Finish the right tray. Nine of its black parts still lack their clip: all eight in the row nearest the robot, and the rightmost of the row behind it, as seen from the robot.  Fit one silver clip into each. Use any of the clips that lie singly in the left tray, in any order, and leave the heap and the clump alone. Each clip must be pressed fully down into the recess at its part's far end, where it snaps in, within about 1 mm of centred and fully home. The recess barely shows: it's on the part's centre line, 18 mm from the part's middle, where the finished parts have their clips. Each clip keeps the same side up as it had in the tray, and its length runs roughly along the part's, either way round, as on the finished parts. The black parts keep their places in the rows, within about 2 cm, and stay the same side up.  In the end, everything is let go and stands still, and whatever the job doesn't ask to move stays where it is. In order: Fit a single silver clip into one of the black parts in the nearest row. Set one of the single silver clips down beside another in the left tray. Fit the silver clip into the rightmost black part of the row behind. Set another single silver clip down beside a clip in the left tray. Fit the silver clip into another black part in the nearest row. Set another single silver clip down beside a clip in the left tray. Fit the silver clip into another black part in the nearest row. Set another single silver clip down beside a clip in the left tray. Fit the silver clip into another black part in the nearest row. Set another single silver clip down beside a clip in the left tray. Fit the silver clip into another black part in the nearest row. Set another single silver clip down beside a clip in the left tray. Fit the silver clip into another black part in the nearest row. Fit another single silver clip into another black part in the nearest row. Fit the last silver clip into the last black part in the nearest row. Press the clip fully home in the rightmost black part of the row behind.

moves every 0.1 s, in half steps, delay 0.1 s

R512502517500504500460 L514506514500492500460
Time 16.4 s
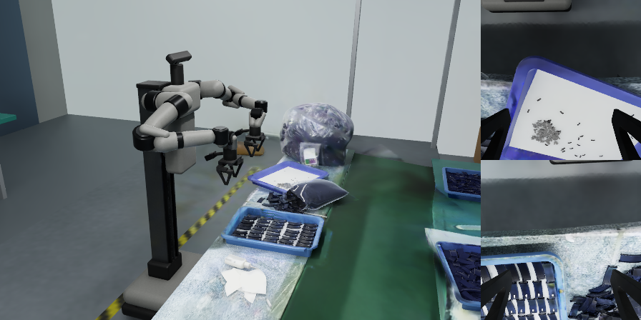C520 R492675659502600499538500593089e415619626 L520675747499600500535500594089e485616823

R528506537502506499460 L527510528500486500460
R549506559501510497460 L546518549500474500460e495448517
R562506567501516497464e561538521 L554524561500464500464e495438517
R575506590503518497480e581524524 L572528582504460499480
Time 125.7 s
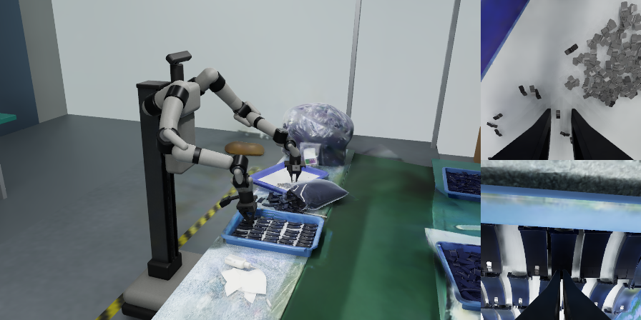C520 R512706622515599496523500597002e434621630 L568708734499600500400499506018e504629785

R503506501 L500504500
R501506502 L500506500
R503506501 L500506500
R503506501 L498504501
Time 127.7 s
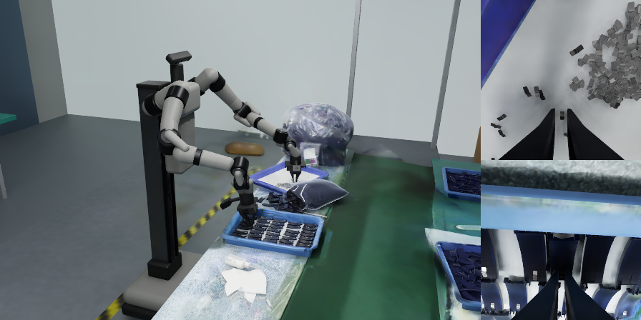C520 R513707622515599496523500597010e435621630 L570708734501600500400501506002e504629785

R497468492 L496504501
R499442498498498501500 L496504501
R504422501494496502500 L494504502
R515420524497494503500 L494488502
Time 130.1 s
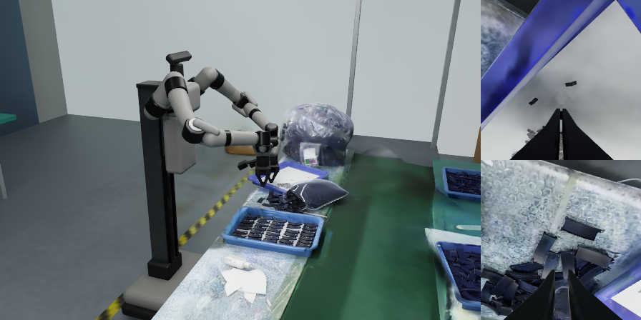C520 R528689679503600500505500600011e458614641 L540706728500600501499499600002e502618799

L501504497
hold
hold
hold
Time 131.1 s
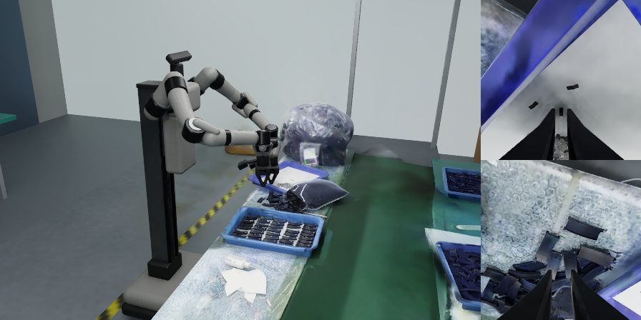C520 R527689678503600499505501600017e458614641 L540707727500600500500500600011e502618799

R506500521 L518456543500506500500
R511500541 L528458564502510499500
R518500574503498501500 L538468595501508497500
R524498589 L546474609501508497500
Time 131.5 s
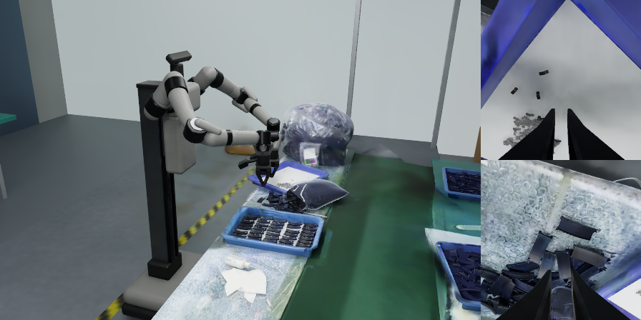C520 R529689684502600499505501600017e462615644 L542699737498600499508501600011e501611804

R530496612502496499500 L550480620504508499500
R533496626503496501500 L547484617502508499500
R534500636 L541486602499506498500
R534502636502496499500 L536488593501506497500
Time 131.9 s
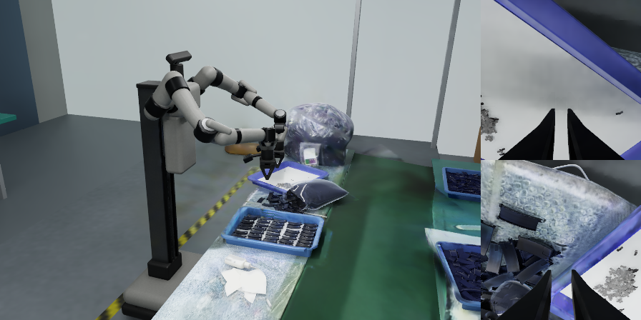C520 R535689706501600499504501600017e471618656 L552695760499600500515501599011e499606809

R526524620503494501500 L527492573e491504516
R518548604 L517496560e493510511
R508562569 L505504532
R505560549 L499506515
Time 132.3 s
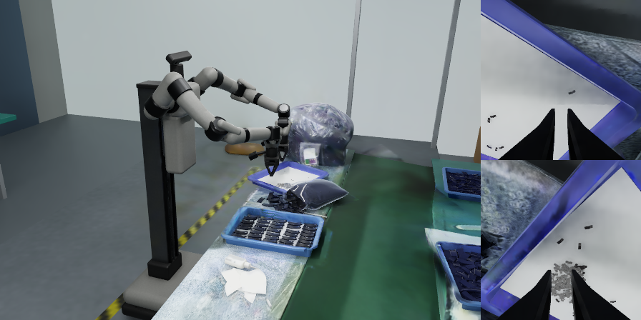C520 R540698724501600497501503600017e478622672 L556694772500600500517500599011e497605812

R501546527505498502500
R497534516
R499514515
R498504513
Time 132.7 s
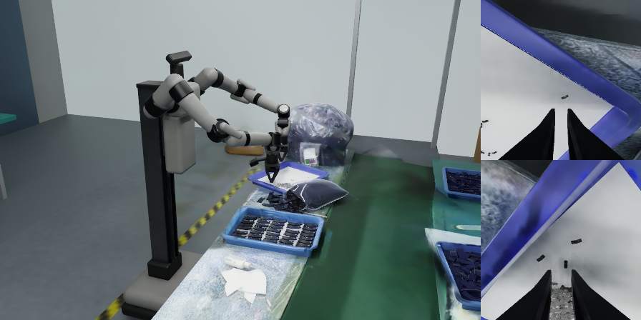C520 R540705726500600498501502600017e479625678 L556694772500600501517499599011e497606812

R498500511
R499502509
R499502509
R499502509
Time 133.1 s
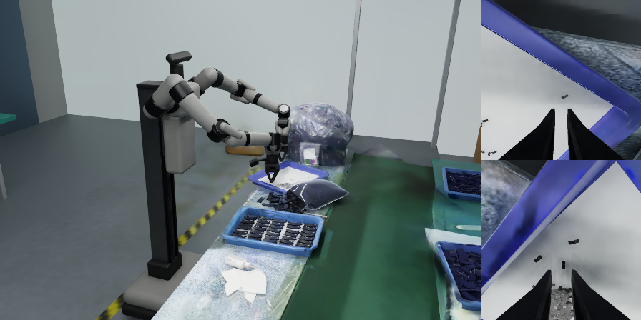C520 R540705727500600499500501600017e479625678 L556694772500600500517500599011e497606812

R498500505
hold
hold
R499506498
R499512498
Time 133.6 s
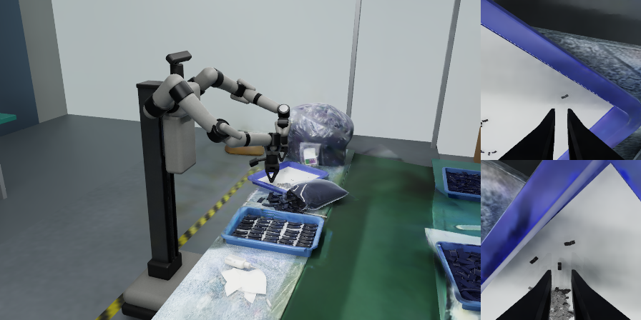C520 R540705728500600500500500600017e479626678 L556694772500600500517500599011e497606812

R499512496
R497510499
R501506502
R500506500
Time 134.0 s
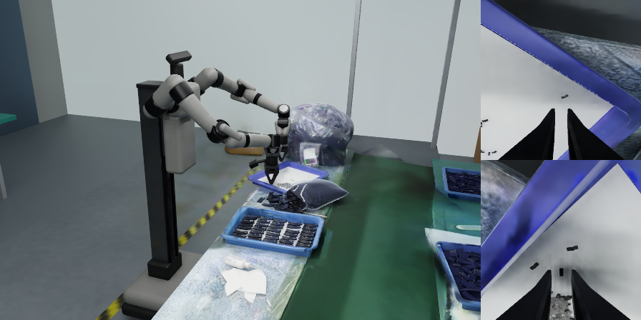C520 R540707727500600499500501600017e479626679 L556694772500600500517500599011e497606812

R501504502
R500504500
R500504500
R500506500
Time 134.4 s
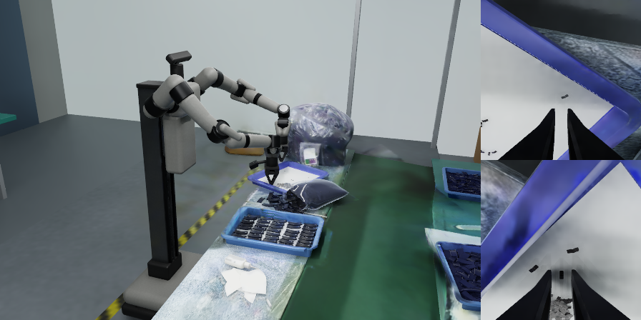C520 R540708727500600500500500600017e479626679 L556694772500600500517500599011e497606812

R501504502
R501504502
R498504501
R498504501
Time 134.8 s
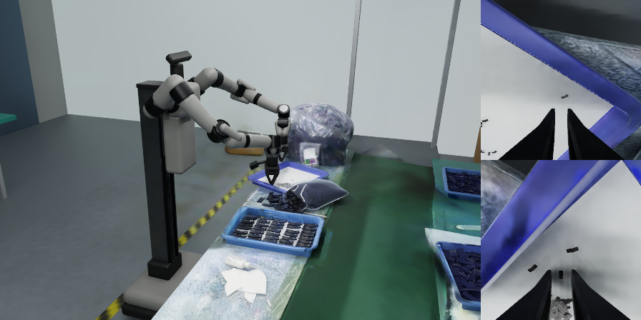C520 R540708727500600500500500600017e479626680 L556694772500600500517500599011e497606812

R498504501
R497504499
R498504501
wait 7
R498504501500500500488
R497504499500500500488
R497498499498500501495
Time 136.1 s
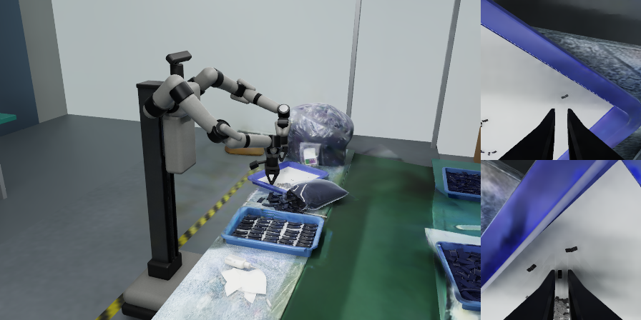C520 R540708728500600500500500600002e479626680 L556694772500600500517500599011e497606812

R499500496
hold
hold
R499484496
R499470496
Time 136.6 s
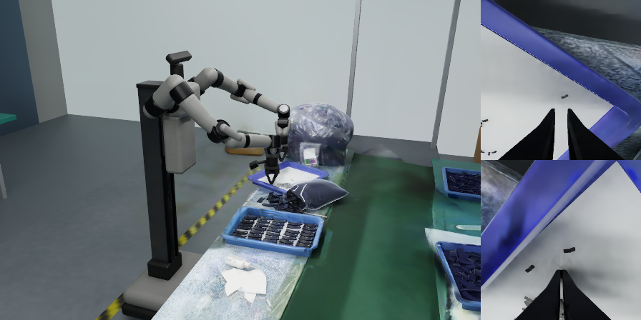C520 R540708728499600500500500600002e479626680 L556694772500600500517500599011e497606812

R504476494
R512486491
R506494494
R506494494
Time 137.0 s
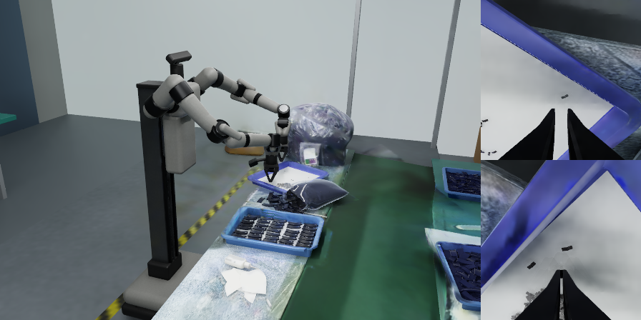C520 R539706728499600500500500600002e479626678 L556694772500600500517500599011e497606812

R506494494
R506494494
R505494496
R504496499
hold
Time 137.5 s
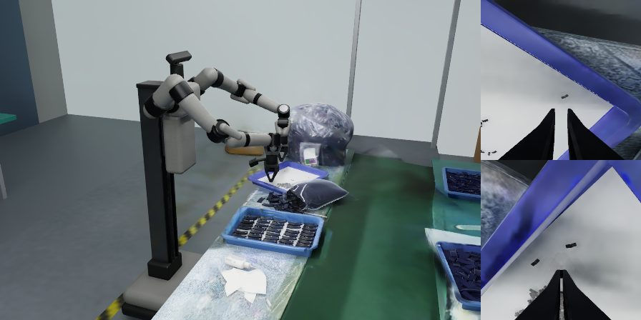C520 R540705727499600499500501600002e479625677 L556694772500600500517500599011e497606812

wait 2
R499480498
R499460496501502497500
R498440477501504496500
R493438456499506496500
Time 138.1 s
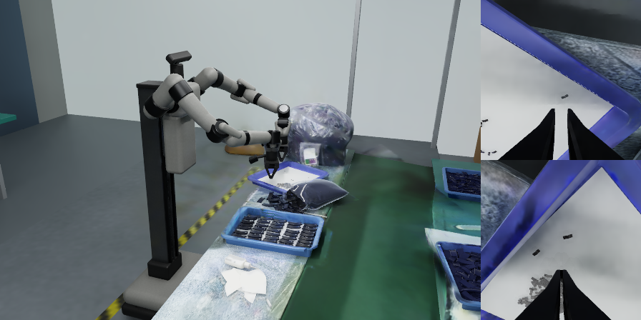C520 R539697727501600501501499600002e477624672 L556694772500600500517500599011e497606812

R482452415496508495500
R475466390496508495500
R468490371495508498500
R469502369497508497500
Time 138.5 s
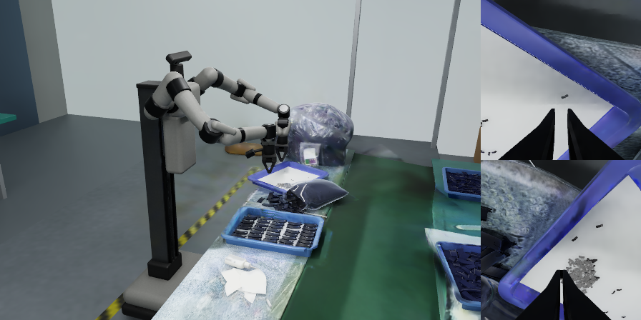C520 R536689712504600500505500600002e471620658 L556694772500600500517500599011e497606812

R468504377499508498500
R469500379501508497500
R467502380501506496500
R467504378499506496500
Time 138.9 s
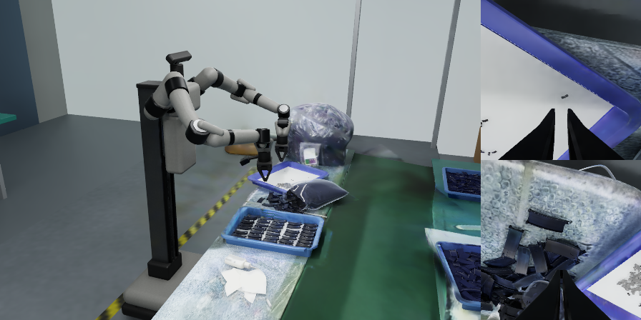C520 R530688684508600498511501599002e458615642 L556694772500600500517500599011e497606812

R461510380499506498500
R460510385501506497500
R462508382501506497500
R460508385500506500500
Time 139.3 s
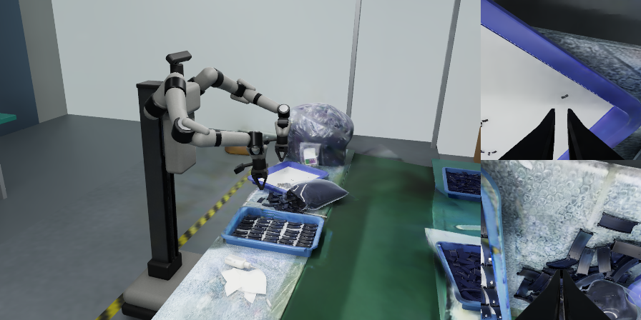C520 R524688660511599497516501599002e446611633 L556694772500600500517500599011e497606812

R458510385500506500500
R459514387501506497500
R461532399501506497500e457524486
R463548416502506499500e466538493
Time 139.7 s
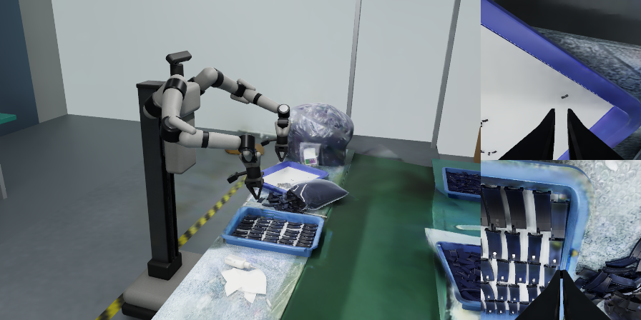C520 R519688639515599495520502598002e438610629 L556694772500600500517500599011e497606812

R468566454
R473570478503504503500
R483556495
R497538503
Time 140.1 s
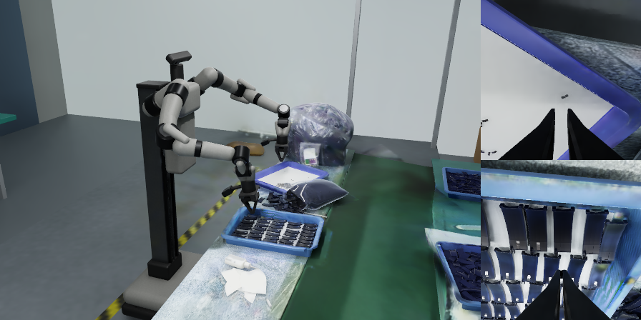C520 R514700628514599495523502597002e434617629 L556694772500600500517500599011e497606812

R501520504
R501510504
R499506504
R499506504
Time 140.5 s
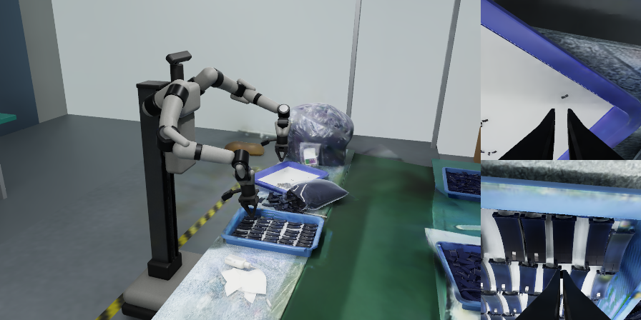C520 R514701628515599495523502597002e434619629 L556694772500600500517500599011e497606812

R498506505
R499506504
R499506503
hold
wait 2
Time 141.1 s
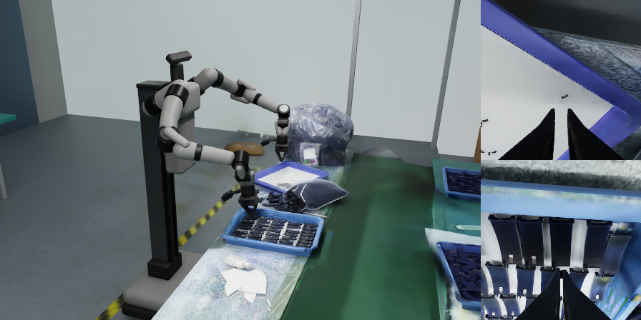C520 R514702629515599496523501597002e434619629 L556694772500600500517500599011e497606812

hold
R498504501
R498510501
R501512502
R503512501
R504510501
